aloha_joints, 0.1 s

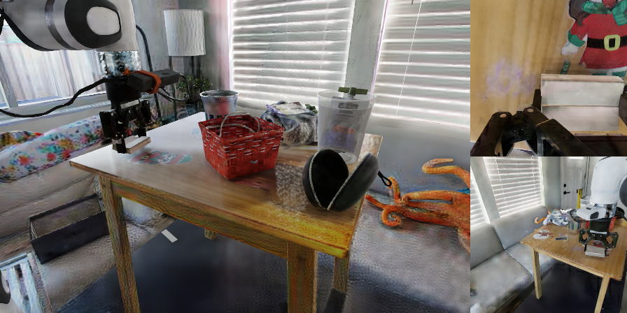R joints 22 -19 8 -152 5 134 -92, 345 200 12, 0 0 -100, -88 -48 0, 75. Camera 106 -439 248, 61 69 -39, 74 -67 -2
[0.380, -0.327, 0.147, -2.661, 0.087, 2.343, -1.599, 0.86]

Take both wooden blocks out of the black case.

[0.381, -0.330, 0.151, -2.664, 0.078, 2.347, -1.597, 1.00]
